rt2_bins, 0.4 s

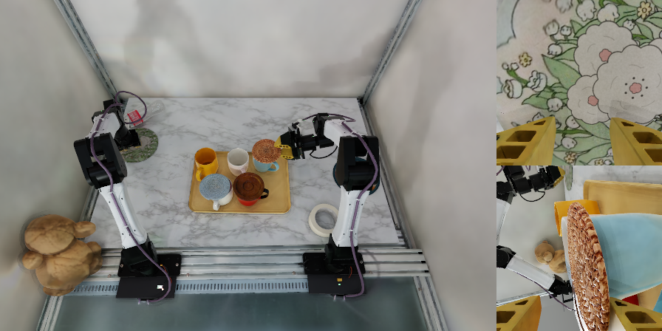R 379 -131 132, -4 96 -28, -5 -28 -96, 43. L 468 463 21, 20 10 -98, 34 -94 -2, 36. Camera -189 -13 951, 52 -1 -85, -1 -100 0

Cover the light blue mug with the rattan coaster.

0 129 128 129 129 128 128 16 128 128 122 128 128 129 158
